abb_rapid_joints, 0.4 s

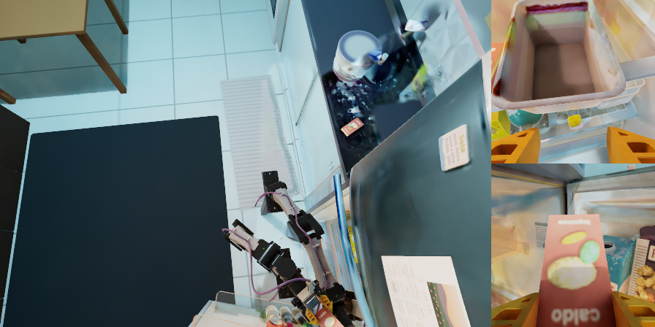R joints -43 9 59 -41 15 -4, 44 -291 322, 52 -84 15, -85 -52 3, 41. L joints -75 136 119 -35 -50 -44, 267 -334 51, 85 -20 -50, -23 -97 0, 41. Camera -166 -89 1248, 4 31 -95, 99 -11 0
T_ROB_R: MoveAbsJ [-43.4,8.5,58.7,-40.9,14.7,-4.0], vmax, fine, tool0;
T_ROB_R: g_MoveTo 41.4;
T_ROB_L: MoveAbsJ [-75.1,135.9,119.4,-34.6,-50.1,-43.6], vmax, fine, tool0;
T_ROB_L: g_MoveTo 41.4;

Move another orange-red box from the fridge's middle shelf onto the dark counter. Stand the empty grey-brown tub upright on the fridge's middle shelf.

T_ROB_R: g_MoveTo 31.2;
T_ROB_L: MoveAbsJ [-72.1,139.7,123.7,-33.4,-49.2,-40.3], vmax, fine, tool0;
T_ROB_L: g_MoveTo 41.3;
